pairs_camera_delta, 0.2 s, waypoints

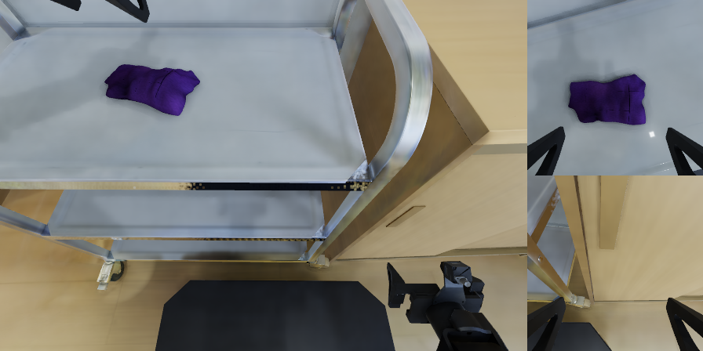R 308 188 470, 8 -44 90, 99 -6 -12, 99. L -199 -215 295, 12 12 99, 96 25 -15, 100. Base. Camera 289, 0 -51 -86

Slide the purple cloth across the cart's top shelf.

done
